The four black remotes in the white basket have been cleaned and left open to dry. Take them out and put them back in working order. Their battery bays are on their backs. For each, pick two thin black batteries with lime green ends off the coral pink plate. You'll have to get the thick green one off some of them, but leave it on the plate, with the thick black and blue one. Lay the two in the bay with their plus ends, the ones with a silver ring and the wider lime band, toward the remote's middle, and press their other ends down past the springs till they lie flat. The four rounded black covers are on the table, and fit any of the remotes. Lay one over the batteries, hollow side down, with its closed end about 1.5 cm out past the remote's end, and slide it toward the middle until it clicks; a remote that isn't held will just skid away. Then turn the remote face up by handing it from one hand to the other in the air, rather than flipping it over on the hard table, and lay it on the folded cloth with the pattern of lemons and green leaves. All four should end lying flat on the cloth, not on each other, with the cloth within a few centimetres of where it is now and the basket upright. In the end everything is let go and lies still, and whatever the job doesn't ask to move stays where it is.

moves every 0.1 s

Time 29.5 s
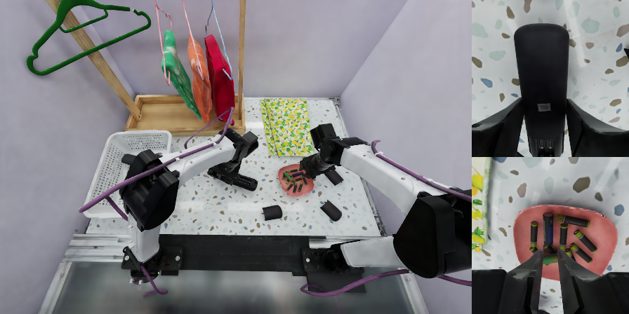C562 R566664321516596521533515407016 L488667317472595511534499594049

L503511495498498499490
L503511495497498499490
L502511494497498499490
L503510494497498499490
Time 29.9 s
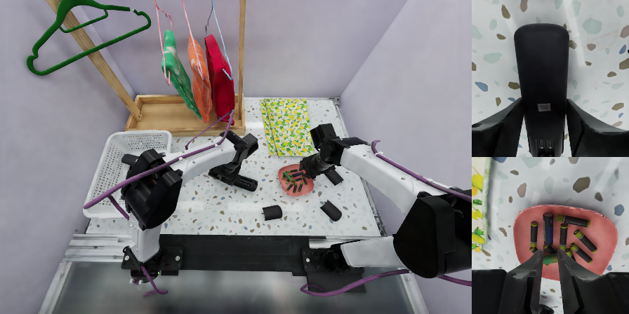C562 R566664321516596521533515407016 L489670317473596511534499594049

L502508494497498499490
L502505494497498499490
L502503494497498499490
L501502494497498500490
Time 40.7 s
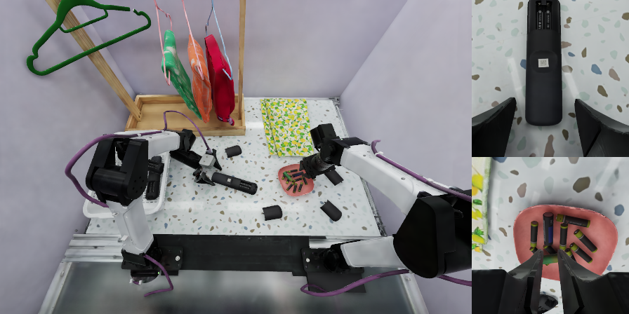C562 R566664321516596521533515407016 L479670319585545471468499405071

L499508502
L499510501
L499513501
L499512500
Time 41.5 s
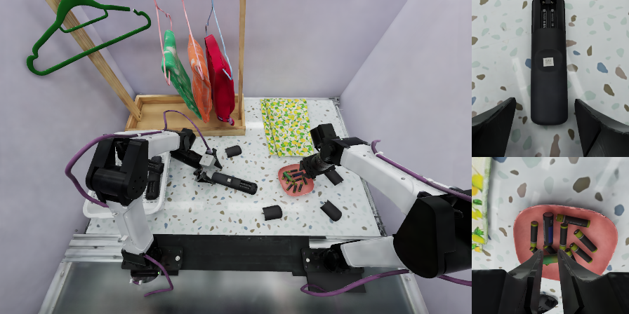C562 R566664321516596521533515407016 L479670320585545472468502405071

L498511497497499501500
L499510498497499501500
L499508498
L499505499
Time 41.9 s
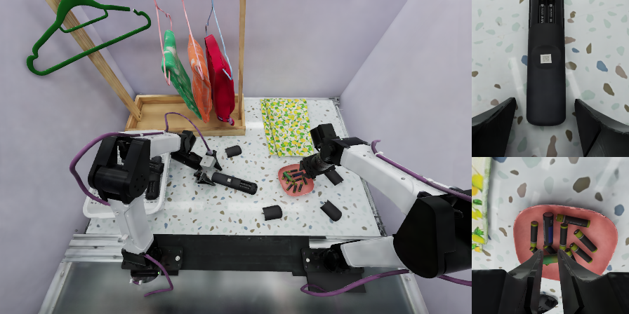C562 R566664321516596521533515407016 L479673319585545472469499405071

hold
hold
hold
R498499497503494496500 L500500500500500500460
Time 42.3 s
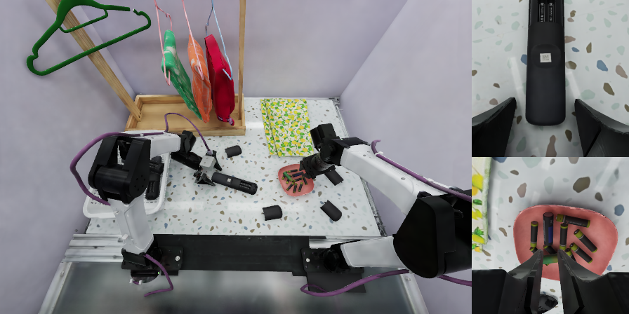C562 R566664321516596521533515407016 L479673319585545472469499405066

R495499493506488493500 L500500500500500500460
R494498489509483489500 L500500500500500500460
R493497487511480487500 L500500500500500500460
R495495491513480486500 L500500500500500500460
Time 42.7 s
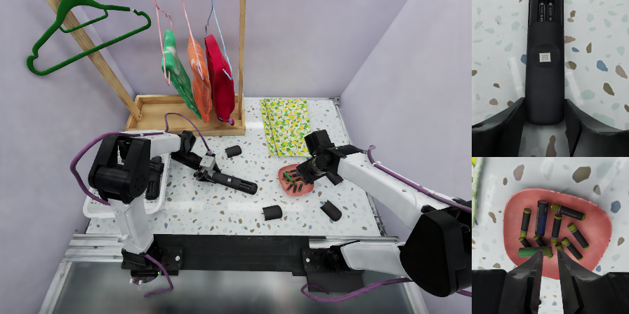C562 R562664317518594528548516414016 L479673319585545472469499405046

R497496494514480485500 L500500500500500500460
R498497494514480485500
R498497495514480484500
R498496496515480485500
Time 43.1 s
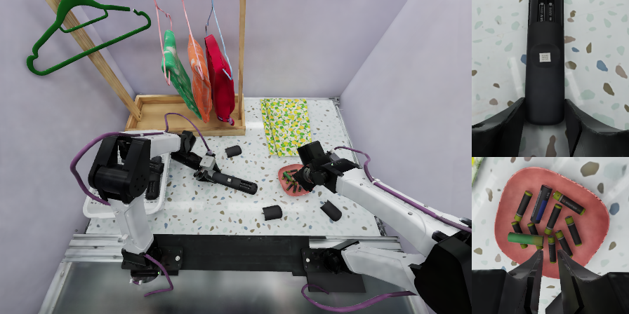C562 R559664313521589541567517428016 L479673319585545472469499405046

R497497497515480485500
R500497500512486488500
R500497501512488489500
R501497503511489490500
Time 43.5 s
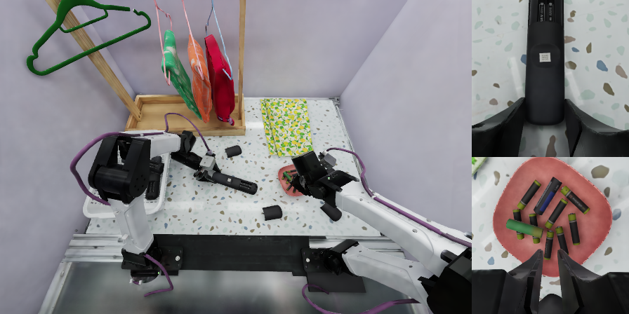C562 R557664311522583551579515441016 L479673319585545472469499405046

R500499499511488490500
R500499500511488490500
R500500501512488490500
R500502502512488490500
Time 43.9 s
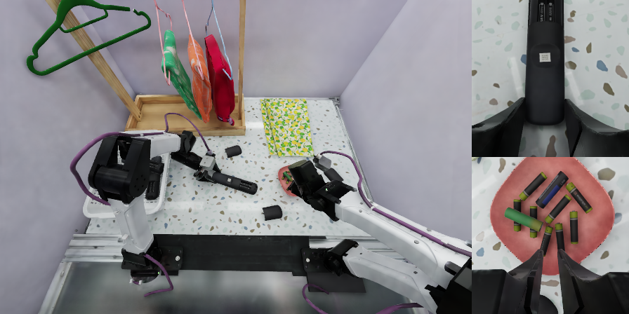C562 R556666308521578559588512453016 L479673319585545472469499405046

R501500504511491492500
R501497506509495494500
R502494508508498497500
R502494507507500498500
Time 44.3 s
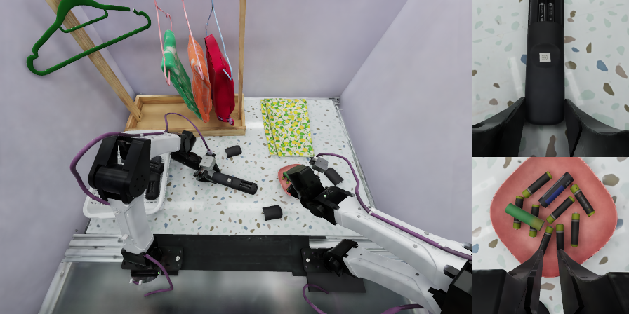C562 R556666308520575563591510459016 L479673319585545472469499405046

R503496505506500498500
R503497504505500498500
R503497503504500498500
R501497502
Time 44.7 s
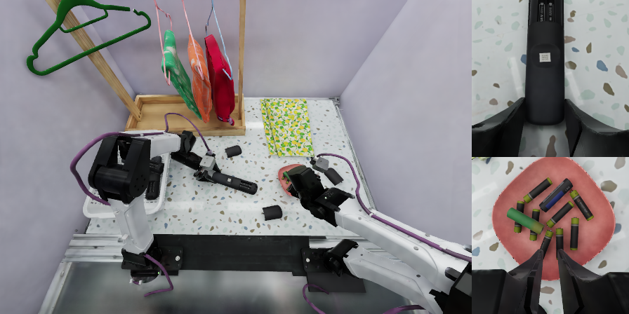C562 R557666309521572566591510460016 L479673319585545472469499405046

R501498502
R500500500
hold
R500502499
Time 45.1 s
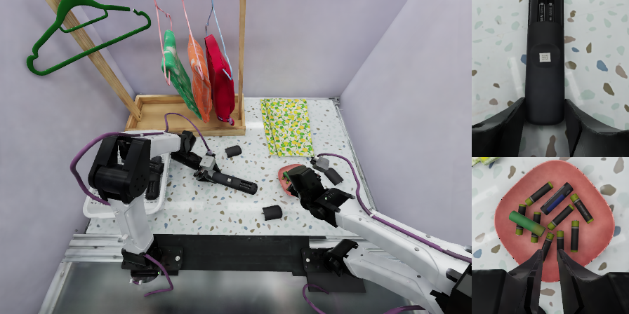C562 R557665310521571567591510460016 L479673319585545472469499405046

hold
R500502499
hold
R500505498498499499500
R500508497497497498500
R501509496496497498500
R501511496496497498500
R500511497495498498500
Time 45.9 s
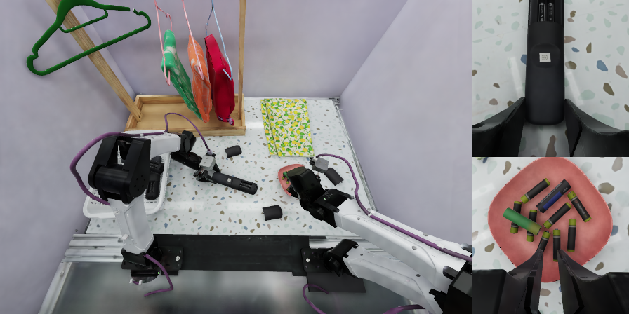C562 R557667309522572566592507461016 L479673319585545472469499405046

R500510497496498498500
R499510497495499499500
R499509498496499499500
R499507498497499500500
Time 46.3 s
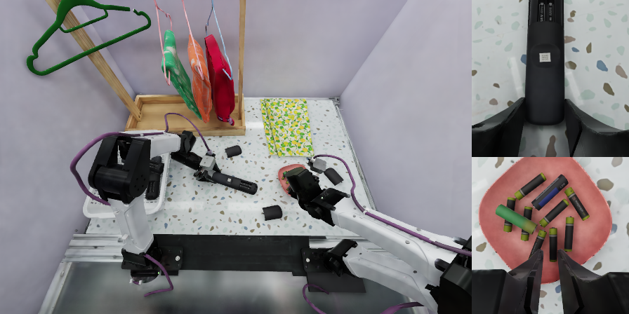C562 R558669308524573564592504461016 L479673319585545472469499405046

R498505499
R498503499
R498503499
R498503499
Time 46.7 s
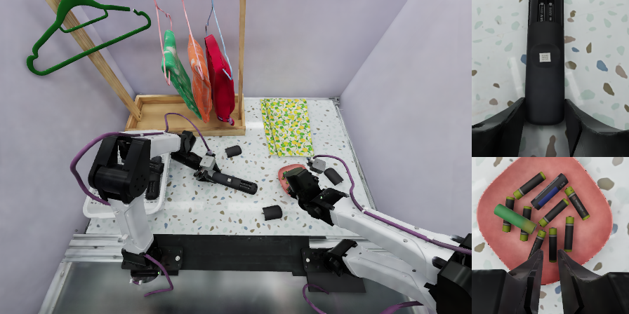C562 R558670308524573564592504462016 L479673319585545472469499405046

R498503499
R498502499
R498502499
R499502499
hold
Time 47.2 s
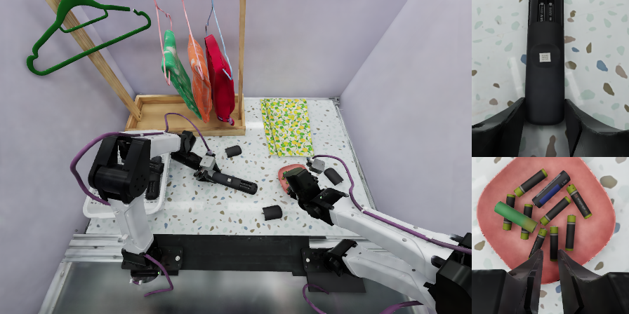C562 R557670308522574563593504462016 L479673319585545472469499405046

hold
hold
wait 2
R501503499499500499500
R502506498497500498500
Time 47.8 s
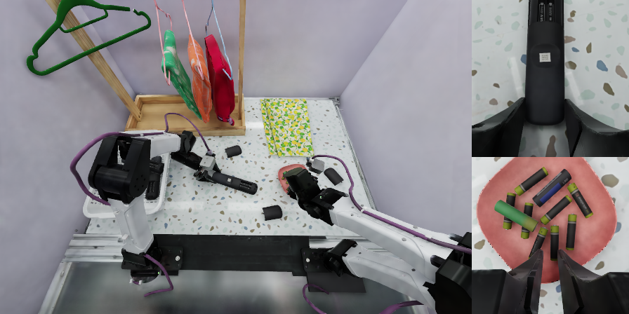C562 R557671308522575562593504463016 L479673319585545472469499405046

R502506498497500498500
R502505498497500498500
R501504499
R501505498498500498500
